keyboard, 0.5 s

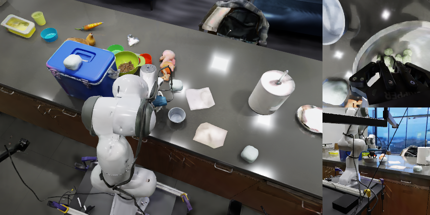R -60 1110 678, 0 100 0, -99 0 -16, 24. Camera 1141, 0 86 52, 100 0 0

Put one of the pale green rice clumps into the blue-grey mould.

> d20 r77 s8
